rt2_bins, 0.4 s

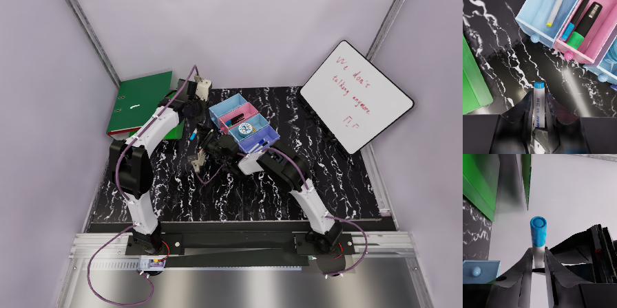R 422 156 144, 55 84 1, -13 7 99, 12. L 469 138 162, 64 -27 -72, -41 -91 -2, 12. Camera -193 -18 955, 52 4 -85, 0 -100 -4

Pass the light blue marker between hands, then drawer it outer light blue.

0 130 130 129 128 127 102 238 126 125 128 128 128 103 255
